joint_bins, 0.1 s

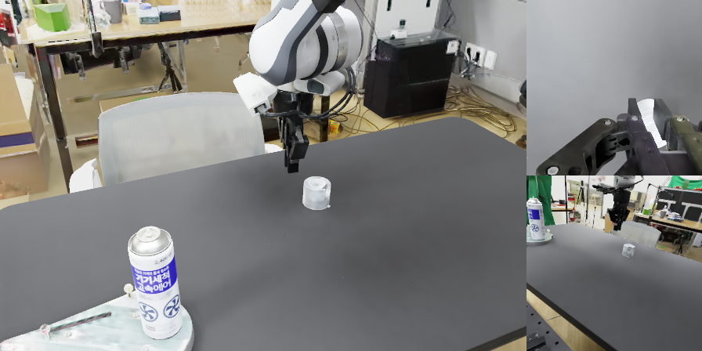R joints 2 30 6 -110 -5 140 107, 621 92 125, 0 0 -100, 99 -10 0, 20. Camera -148 406 605, 81 -27 -52, -32 -95 0

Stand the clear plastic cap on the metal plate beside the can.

127 130 127 129 129 128 130 176
